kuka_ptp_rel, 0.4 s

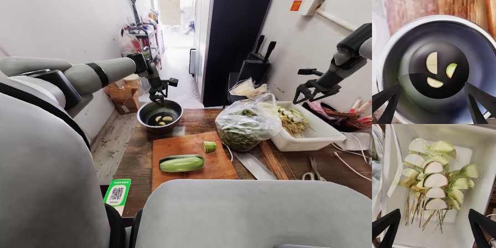R joints -67 63 -46 -73 22 73 -63, 508 -476 206, 17 4 -98, 23 -97 0, 89. L joints -67 41 -55 -75 2 16 -80, 594 189 148, 0 -24 -97, -100 7 -2, 89. Torso joints 499. Base. Camera 63 61 500, 70 1 -71, 1 -100 0

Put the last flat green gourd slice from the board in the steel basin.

R: GRIP(90.0)
L: PTP_REL {A1 -0.12, A2 0.14, A3 -0.21, A4 -0.19, A5 0.31, A6 0.40, A7 -0.53}
L: GRIP(89.6)
